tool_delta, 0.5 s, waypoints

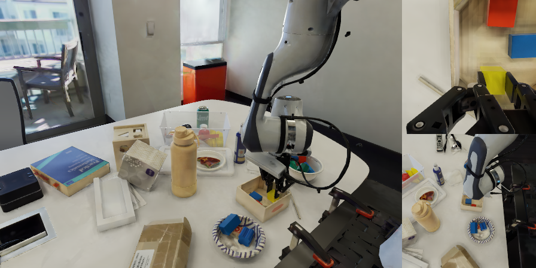R 262 593 695, 2 100 -2, -59 2 81, 28. Camera 639, 1 47 88, 100 -2 0

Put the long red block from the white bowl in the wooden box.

R501511501498501501513
